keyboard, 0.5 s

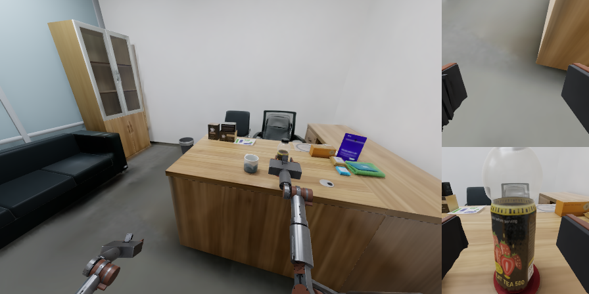R 349 409 738, 32 0 95, 95 1 -32, 72. L -467 798 524, -3 67 75, 100 4 0, 72. Base. Camera 550, 0 41 91, 100 0 0

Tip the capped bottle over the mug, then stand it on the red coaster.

esc
